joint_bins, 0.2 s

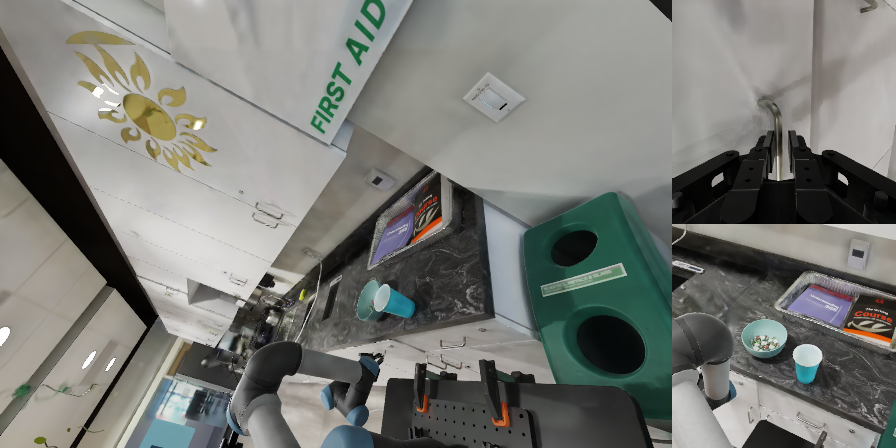R joints -116 -20 95 -189 -129 145, 320 593 78, 71 0 -70, -70 0 -71, 13. Camera 59 -550 767, 57 79 -22, 24 -42 -88

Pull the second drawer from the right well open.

131 127 130 130 127 132 39
